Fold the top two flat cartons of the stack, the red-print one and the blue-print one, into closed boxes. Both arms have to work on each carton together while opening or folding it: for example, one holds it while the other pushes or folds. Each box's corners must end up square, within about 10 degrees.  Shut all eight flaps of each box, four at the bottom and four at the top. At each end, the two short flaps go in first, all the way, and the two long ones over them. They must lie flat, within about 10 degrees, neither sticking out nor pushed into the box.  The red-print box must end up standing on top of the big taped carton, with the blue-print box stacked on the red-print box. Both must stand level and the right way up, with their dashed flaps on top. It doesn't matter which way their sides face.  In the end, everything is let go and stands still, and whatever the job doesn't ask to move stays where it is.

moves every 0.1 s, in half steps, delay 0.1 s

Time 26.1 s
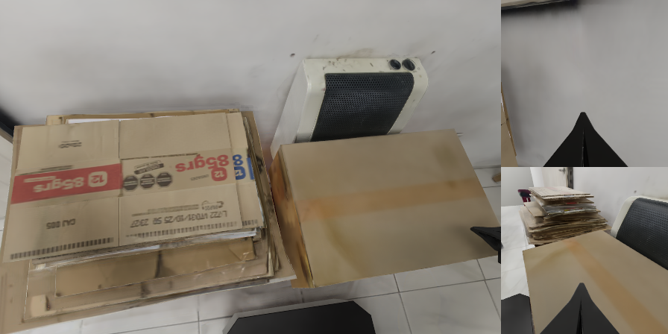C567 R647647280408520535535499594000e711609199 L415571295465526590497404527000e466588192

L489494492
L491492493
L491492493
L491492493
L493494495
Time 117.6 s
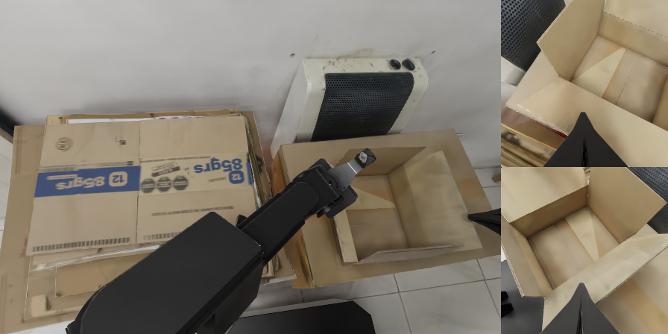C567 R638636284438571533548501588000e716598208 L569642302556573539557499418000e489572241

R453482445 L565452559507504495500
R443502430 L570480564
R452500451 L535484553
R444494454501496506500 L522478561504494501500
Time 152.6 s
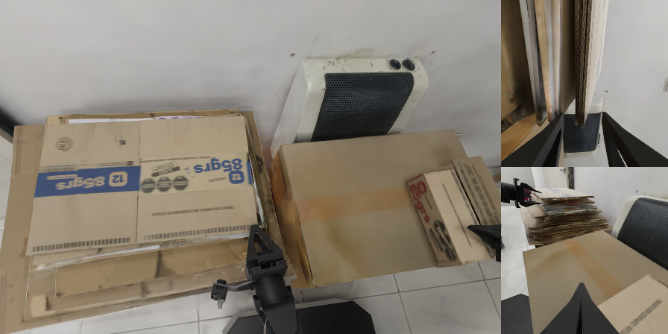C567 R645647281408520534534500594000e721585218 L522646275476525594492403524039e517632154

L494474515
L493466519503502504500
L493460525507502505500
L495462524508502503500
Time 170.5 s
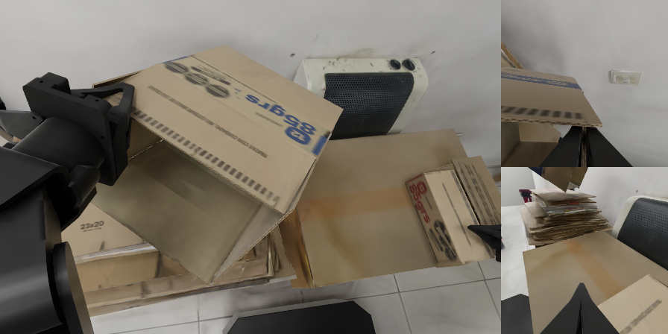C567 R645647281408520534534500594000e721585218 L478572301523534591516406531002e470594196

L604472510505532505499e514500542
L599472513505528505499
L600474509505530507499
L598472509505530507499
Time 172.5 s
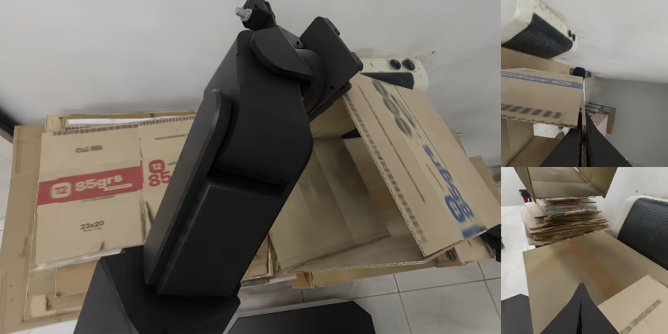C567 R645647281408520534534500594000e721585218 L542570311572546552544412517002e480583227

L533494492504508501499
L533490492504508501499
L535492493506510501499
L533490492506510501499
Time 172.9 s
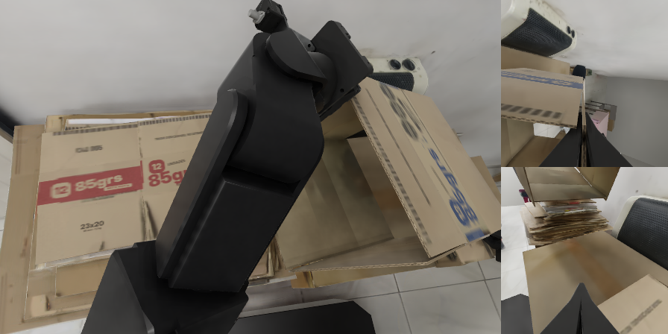C567 R645647281408520534534500594000e721585218 L545571311573546551545412517002e481583228

L529488492506508501499
L523486491506506499499
L519484491506506499499
L519486491504508499499
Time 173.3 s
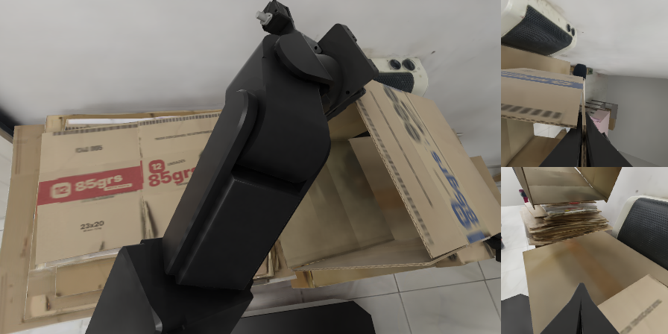C567 R645647281408520534534500594000e721585218 L547572311573547550545412516002e482584229

L521486491504508499499
L519486492506506499499
L515486494506504501499
L511490493
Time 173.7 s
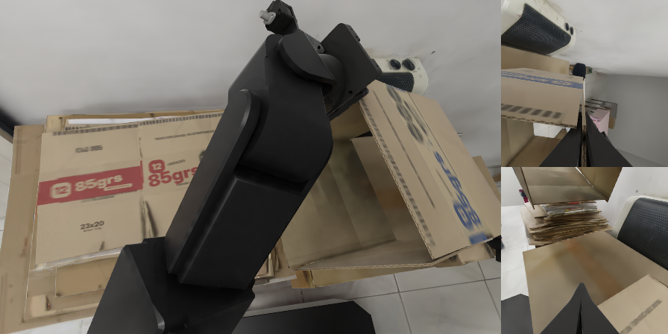C567 R645647281408520534534500594000e721585218 L548571311574546549545412515002e483584229

L507492495
L504494497
hold
L531510498500506502499
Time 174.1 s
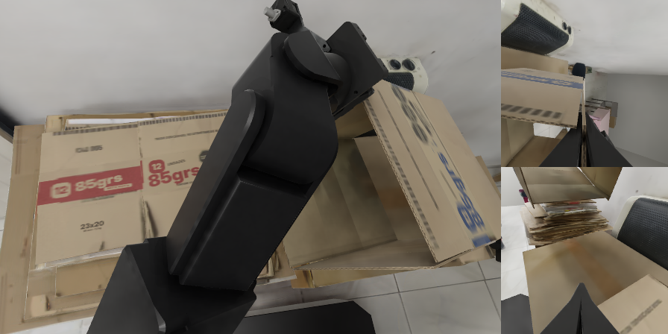C567 R645647281408520534534500594000e721585218 L549570310574545549545412513002e483584230

L557520498498512502499
L569526497498516502499
L565526499499514504499
L558530502497512506499
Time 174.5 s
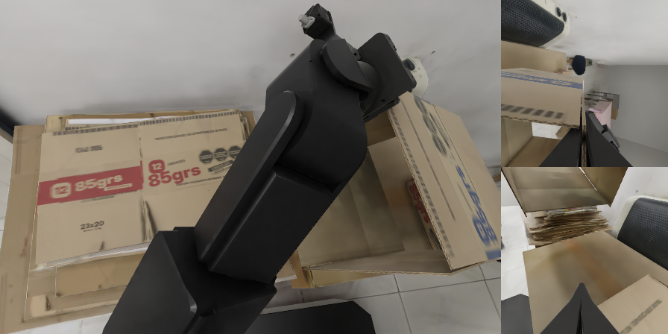C567 R645647281408520534534500594000e721585218 L560573309578546543547412509002e487585233

L556526502497512504499
L550538507498506502499
L539552513497498504499
L539568511494496503499
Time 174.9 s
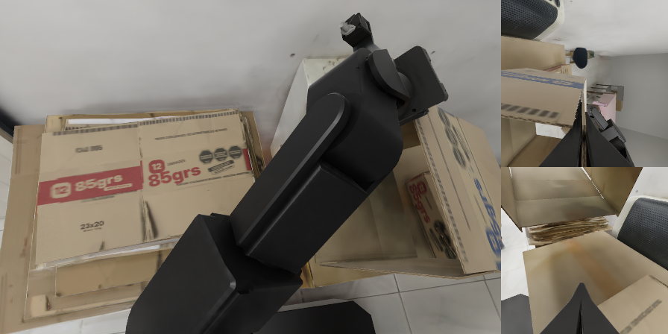C567 R645647281408520534534500594000e721585218 L571576309579547538550414504002e493586237

L544580506492500503499
L544584506492500503499
L541582508491498505499
L527584506492498503499
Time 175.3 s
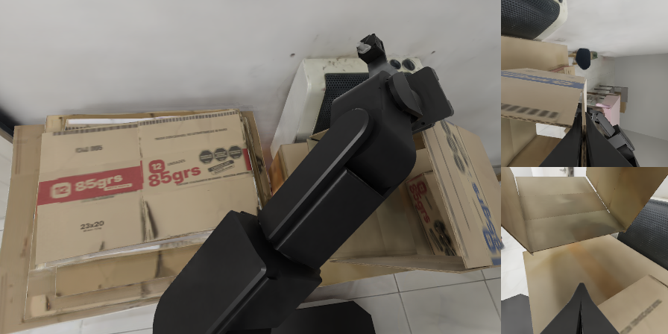C567 R645647281408520534534500594000e721585218 L580586311578549538552415504002e498590239

L518592502492498501499
L504604503492496501499
L504606501492496501499
L500584498492498501499
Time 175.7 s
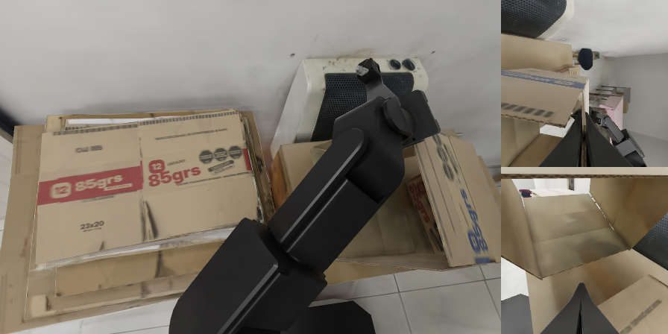C567 R645647281408520534534500594000e721585218 L584598312578549539552415503002e502596237

L498564498492498501499
L492550501494496501499
L492550499494498501499
L483548494494496503499
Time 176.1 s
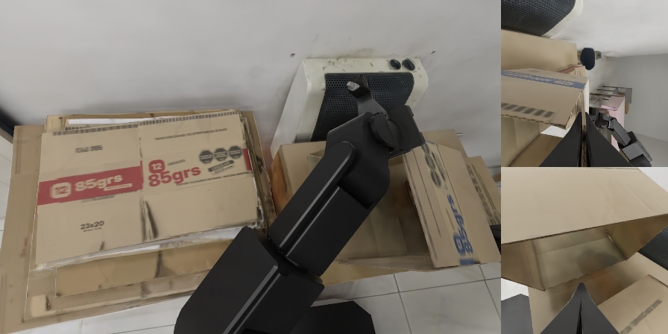C567 R645647281408520534534500594000e721585218 L585606312578550538552415504002e502599235

L471546494491492505499
L453542490494494503499
L437544489496496503499
L417550487496496503499
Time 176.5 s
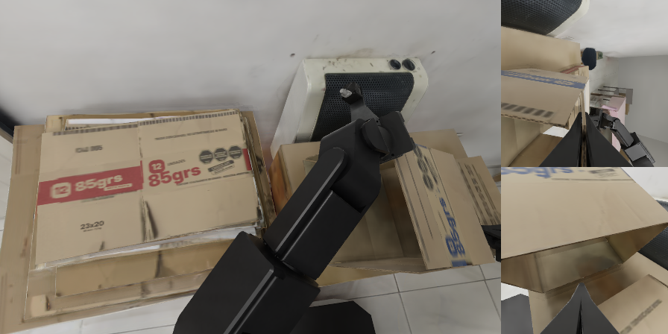C567 R645647281408520534534500594000e721585218 L582610311577551538553415505002e501601233

L413550488496496501499
L435544491494496501499
L435548491492494501499
L431552491494496499499
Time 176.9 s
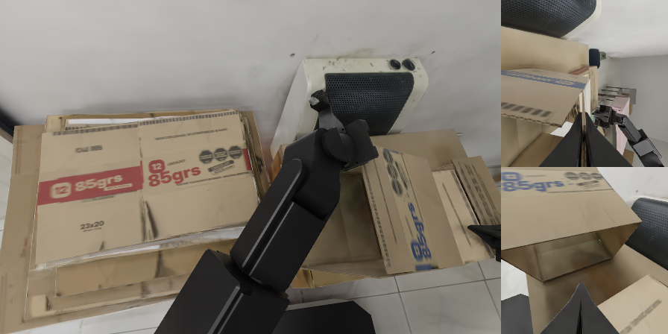C567 R645647281408520534534500594000e721585218 L571614309577551539554416504002e493601226

L429554488492494501499e463498463
L424562492490492503499e465496463
L437552491494496503499
L447554489492496501499
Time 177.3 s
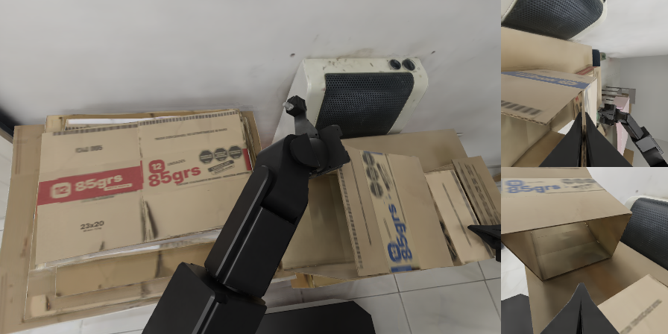C567 R645647281408520534534500594000e721585218 L561618309577551539554416504002e488600222

L451552487492494501499
L455544492492494501499
L459538492494496501499
L463536493494494501499
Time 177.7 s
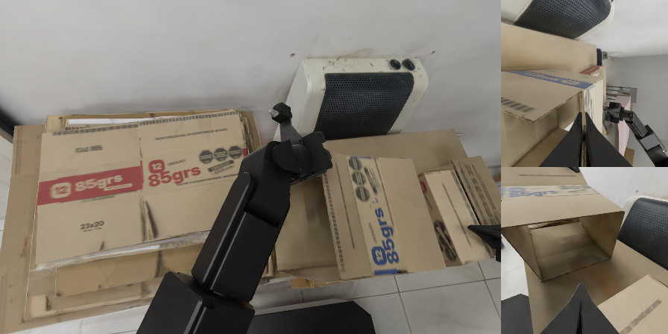C567 R645647281408520534534500594000e721585218 L556622308577551538554416504002e486600219

L465536491494494501499
L465536491494496501499
L467536491492496501499
L465536493492494501499
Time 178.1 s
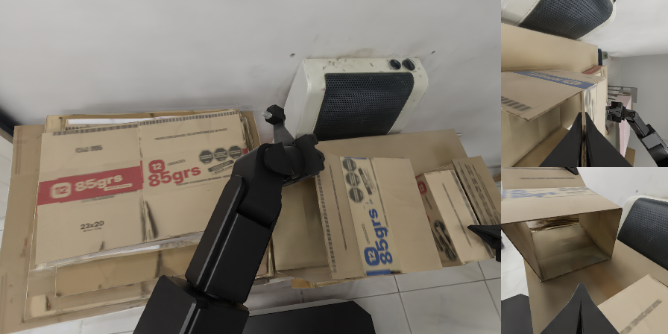C567 R645647281408520534534500594000e721585218 L553624308577551539554416504002e485600218

L471532492494494501499
L475528493494494501499
L479526491494496501499
L479524491494496501499
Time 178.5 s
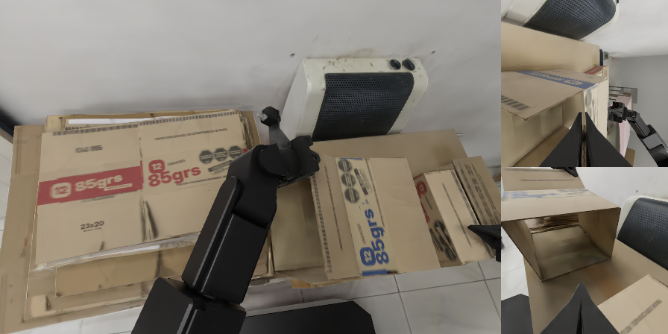C567 R645647281408520534534500594000e721585218 L552625307577551539554416505002e485600217

L481526491494496501499
L481524493494496501499
L485522494494496499499
L490514497
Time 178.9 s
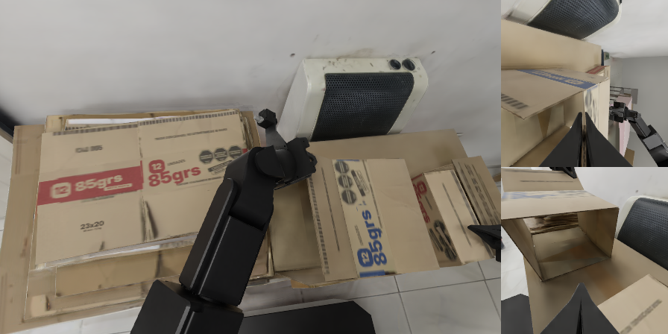C567 R645647281408520534534500594000e721585218 L550627307576552539554416506002e484600216

L495512495
L496508497
L500508498
L500506498
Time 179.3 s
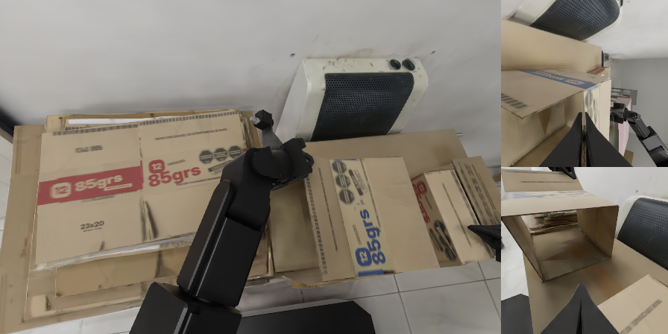C567 R645647281408520534534500594000e721585218 L549627307576552539553416507002e484600216

L500506498
L500506498
L500506498
L502506498
L502506498
L502504498
L502504498
L500504498
L500504498
L500504498
L500504498
L500504498
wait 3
R471510502497506494500 L498504498
R443520506494512487500 L494504497
R414516496491510491500 L492504497
R420504491494504501500 L492504499
R418502491496504501500 L490504499
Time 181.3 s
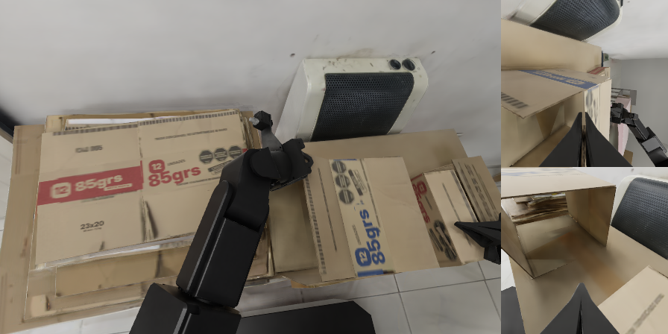C567 R639651283414532540542499591000e720588218 L549627307576551539553416507002e484601215

R425516502493512491500 L490504499
R406516497491512493500 L488504498
R415502490496504503500 L490504499
R421502489496504501500 L490504499
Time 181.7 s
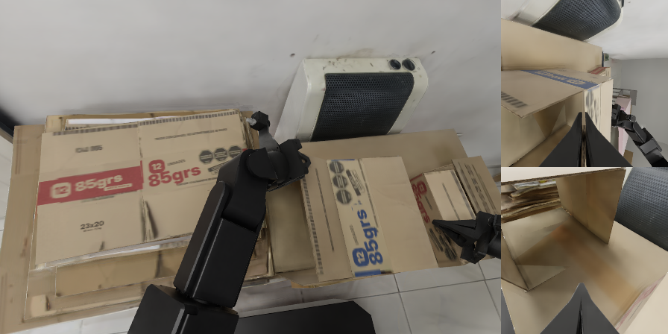C567 R628655285421541546550499586000e715595218 L547628307576552539553416507002e484600215

R428518498491510491500 L490502499
R406518495491512493500 L490502497
R411504488496504501500e451556502 L492502499
R428518492496500501500e451550502 L494500499
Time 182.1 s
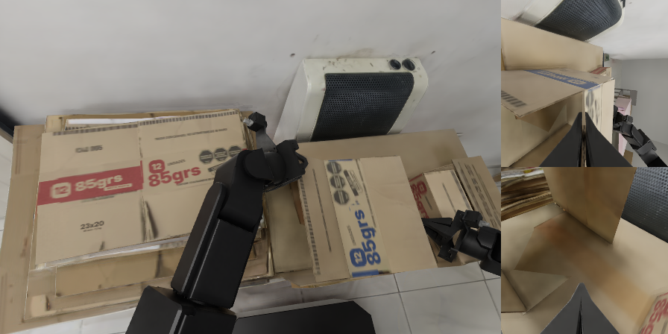C567 R617658286429549551558498581000e708603220 L546628306576552539553416508002e483600215

R451548505491506493500
R453556518491510493500
R443554517493510495500
R447556521493510491500
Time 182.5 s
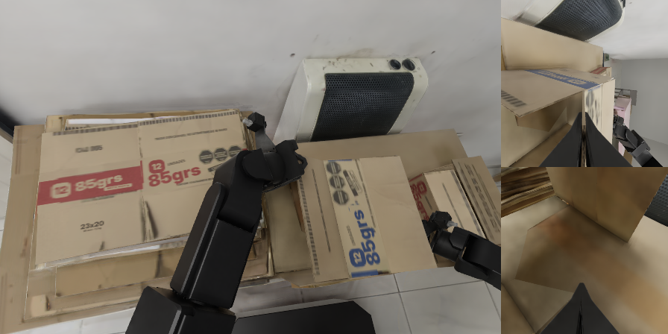C567 R609666286434555551562500579000e700611220 L546628306576552539553416508002e483600214

R447552521493508491500
R453552516
R466554512
R483546508
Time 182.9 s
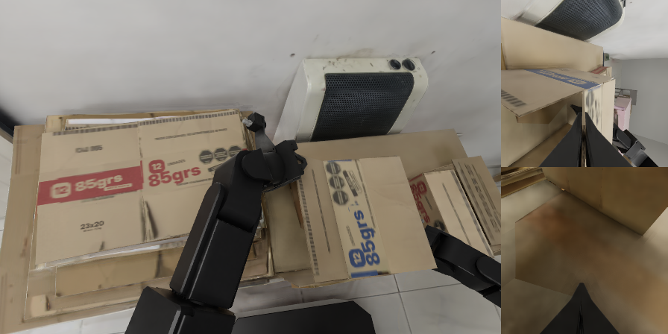C567 R603677289439559553565500576000e690617223 L546628306576552539553416508002e483600214

R487528506
R483512510
R479510507
R479512507
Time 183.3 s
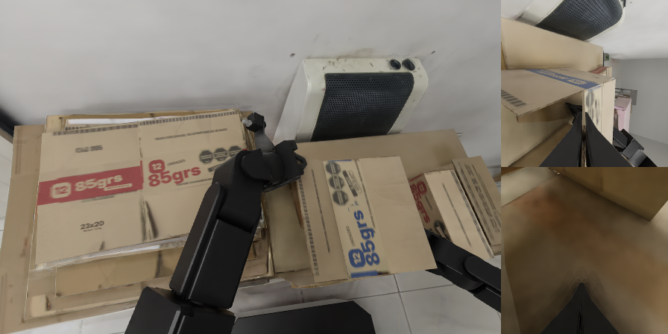C567 R603683289440560553566500575000e688619223 L546629306576552539553416508002e483600214

R479512505 L498496512
R481510504 L499496520
R481506504 L502494527
R481506504 L501492522
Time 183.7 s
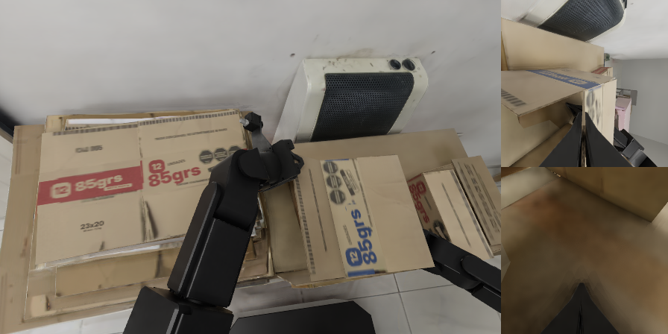C567 R603684289439559553565500576000e687619224 L544629307576552539553416508002e483600215

R482506502 L505494521
R482506502 L505494523
R482506502 L504492527
R482506502 L506492527
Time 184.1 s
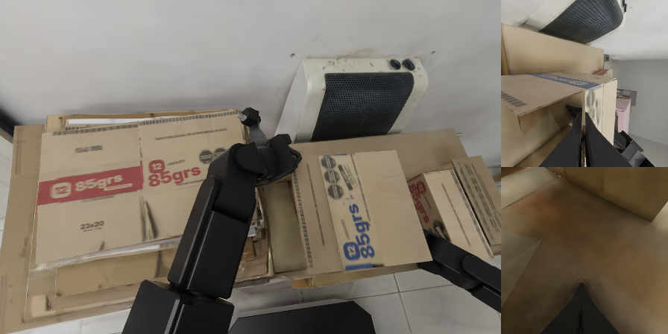C567 R603684290439559553565500576000e687619224 L544629310576552539553416508002e484599217

R482506502 L505492523
R484506500 L506494517
R484506500 L507494511
R484504498 L507494509
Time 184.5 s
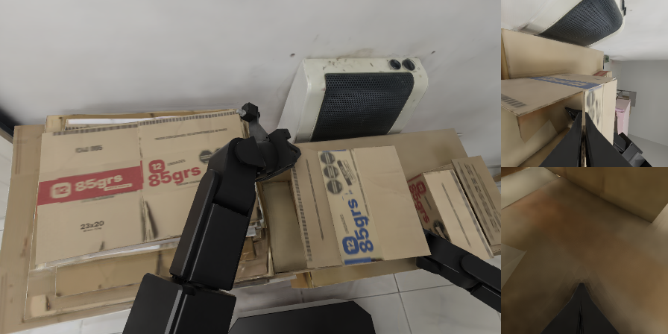C567 R602684290439559553565500576000e687619224 L543629312576552539553416509002e485599218

R484504498 L507494509
R484504498 L507494509
R484504498 L507494507
R484504498 L506494503
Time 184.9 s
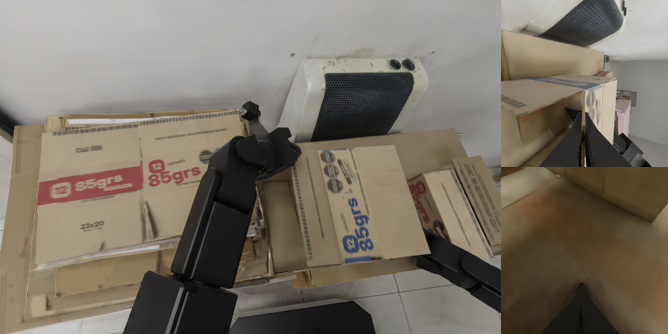C567 R602684290439559553565500576000e687619224 L544629313576552539553416508002e485599219

R484504498 L504494503
R484504498 L504494503
R484504498 L504494503
R484504498
R484504498
R484504498
R488480502503496504500
R489456505507494511500
R495434509510492513500
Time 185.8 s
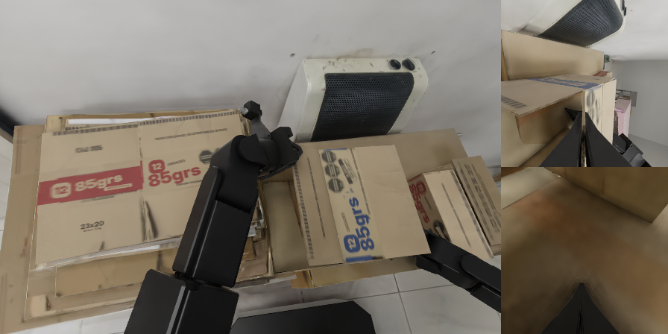C567 R602683290439559553565500576000e687619224 L544629313576552539553416509002e485599219

R502420514512492514500
R508402527516492518500
R507386537521492525500
R506376543523494527500
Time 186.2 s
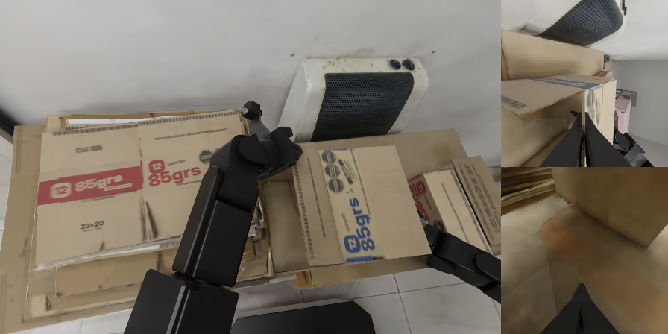C567 R600671290429548552559501580000e691616224 L544629313576552539553416509002e485598220

R505378541523494527500
R503380535523492525500
R505380535521494525500e520482505
R503374541515496520500e513484508
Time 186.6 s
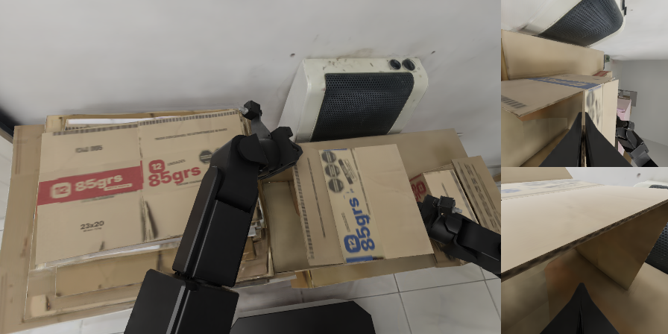C567 R600650296419527552555501584000e696611226 L544629313576552539553416509002e485598220

R496368546512500514500
R475372539511500508500
R460378531509500505500
R482442530504498503500
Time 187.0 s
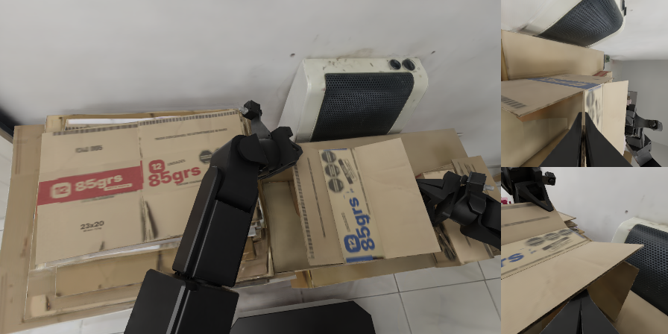C567 R598631303418520554555500584000e696609229 L544629313576552539553416509002e485598220

R503494535
R521530541498502500500
R532546549495504495500
R528540546497500496500
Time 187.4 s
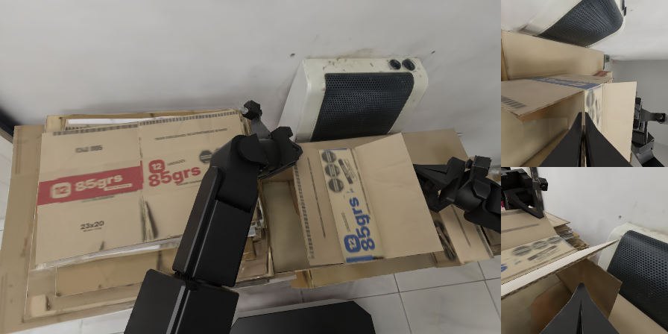C567 R600630309418520553554499584000e696607233 L544629313576552539553416509002e485598220

R524536546
R526538546497502496500
R522546543497500496500
R520540543499502496500
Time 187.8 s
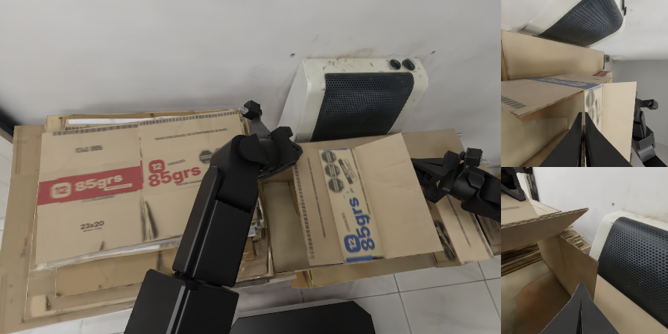C567 R606638317418524552554500584000e694605237 L544629313576552539553416508002e485598220

R505538551497502496500
R487538553
R476538561498500498500
R478540560497500496500
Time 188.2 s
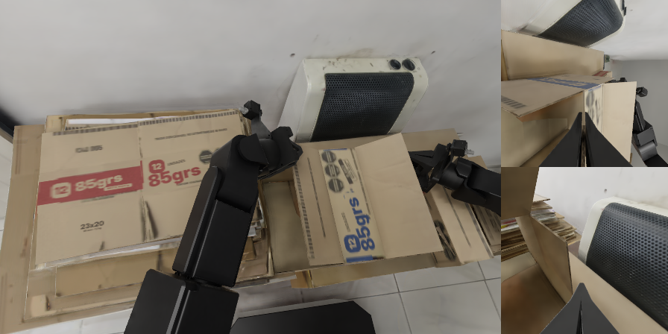C567 R608647326419526552554500584000e688604243 L544629313576552539553416508002e485598220

R460526539
R439510518
R422496496e455522504
R446492464e491530477
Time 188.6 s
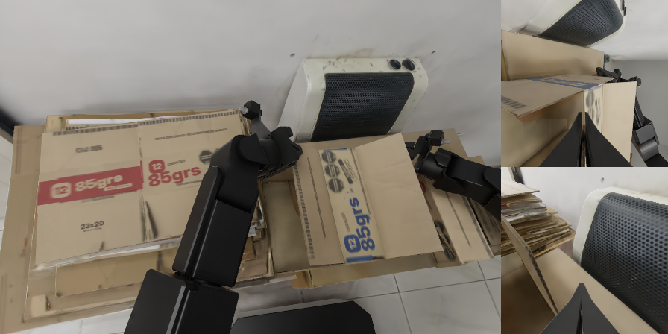C567 R602652332420530553555500584000e680604249 L544629313576552539553416508002e485598220

R484486441501500506500
R505496436
R501494432
R493486434
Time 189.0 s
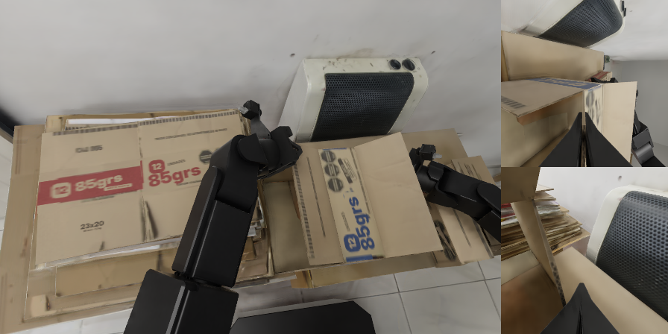C567 R597653323420531552555500584000e681609243 L544628313576552540553416508002e485598219

R487478430503496504500
R475490428
R468490437
R463486445
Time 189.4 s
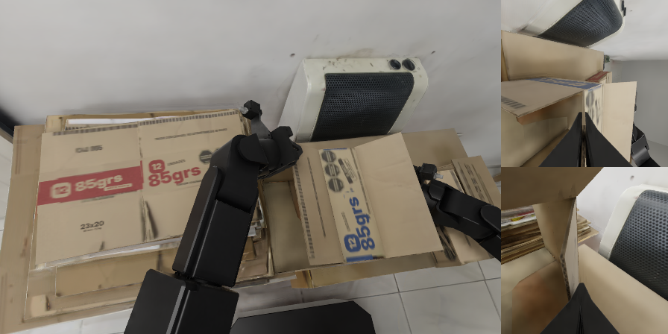C567 R594653311420530552555500584000e685613235 L544628313576552539553416508002e485598220

R459488456
R458490468
R453488473
R451490471499496506500
